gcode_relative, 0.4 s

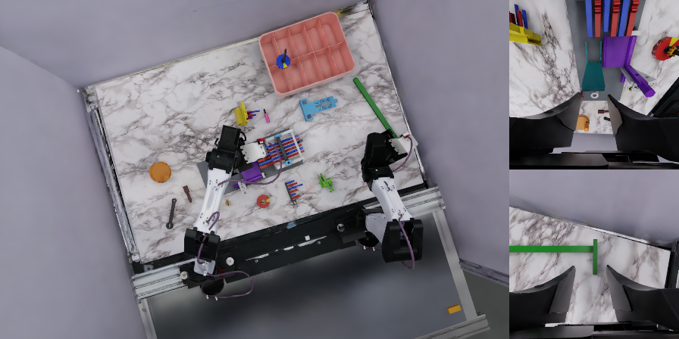R 251 -466 71, 29 -81 -51, -95 -31 -5, 60. L 346 100 120, 2 -26 -97, -100 -8 0, 49. Camera 228 49 1462, 5 -1 -100, -29 -96 0

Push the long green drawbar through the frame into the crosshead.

T1 G91 G1 X-0.3 Y0.3 Z0.1 A0.3 B0.1 C0.2 S59.8
T2 G91 G1 X0.0 Y0.0 Z0.0 A0.0 B0.0 C0.0 S50.4
